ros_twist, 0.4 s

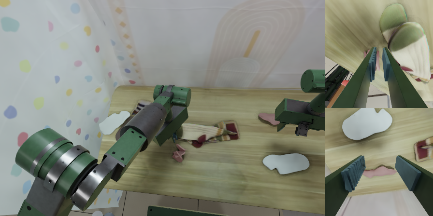R 492 -324 125, -4 1 -100, 17 98 0, 55. L 446 84 65, -16 -10 -98, 80 -60 -7, 12. Camera 221 16 817, 42 15 -89, 11 -99 -12

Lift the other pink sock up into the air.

right_twist: {linear: {x: 0.000, y: 0.000, z: 0.000}, angular: {x: 0.00, y: 0.00, z: 0.00}}
right_gripper: {position: 0.055}
left_twist: {linear: {x: 0.002, y: -0.006, z: 0.050}, angular: {x: 0.00, y: 0.01, z: 0.00}}
left_gripper: {position: 0.050}
